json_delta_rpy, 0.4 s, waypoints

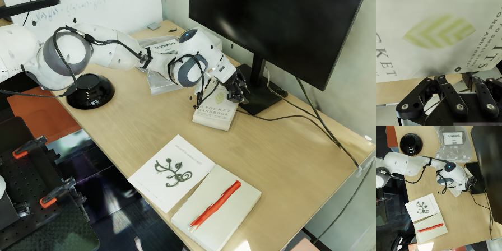R 884 -160 61, 50 -38 -78, 79 57 23, 39. Camera 137 -711 861, 44 52 -73, 77 -64 0

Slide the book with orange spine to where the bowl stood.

{"arm": {"position": {"x": -14.6, "y": 41.3, "z": -11.2}, "rotation": {"roll": -1.6, "pitch": 5.3, "yaw": 10.9}, "grip": 0.73}}
